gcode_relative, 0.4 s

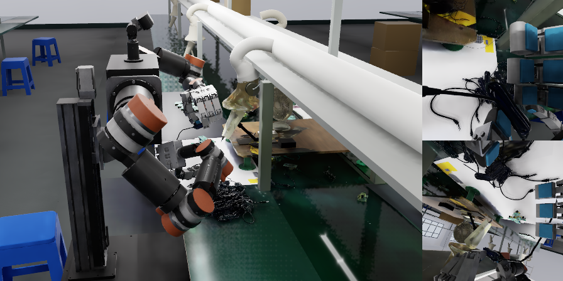R 198 -54 109, 81 55 -22, 53 -84 -16, 80, tips -100 -53 143, -124 -147 145, -98 -167 142, -71 -183 139. L 266 75 223, 21 -7 -97, 51 -84 18, 5, tips -99 72 132, -89 99 125, -52 94 101, -26 107 90. Camera 42 -1768 838, 13 93 -34, 99 -14 0

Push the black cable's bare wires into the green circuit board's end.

T1 G91 G1 X-2.9 Y0.6 Z-0.5 A-0.6 B-2.3 C2.0 S83.7
T2 G91 G1 X2.8 Y-9.1 Z7.8 A0.0 B-0.5 C0.5 S3.5
